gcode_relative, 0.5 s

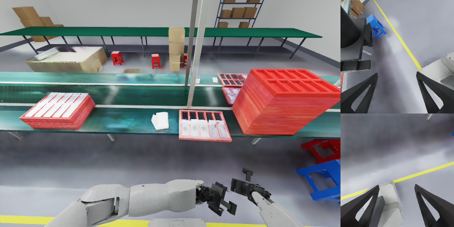R 318 -358 81, 38 -14 -92, -33 -94 1, 82. L 250 -239 94, -7 -74 -67, -83 42 -38, 89. Base. Camera 157 59 881, 69 0 -72, 0 -100 0

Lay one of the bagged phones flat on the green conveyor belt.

T1 G91 G1 X0.3 Y-0.5 Z0.2 A0.1 B-0.1 C-0.3 S81.7
T2 G91 G1 X-40.6 Y-62.7 Z-25.7 A-1.2 B-2.8 C3.0 S89.0
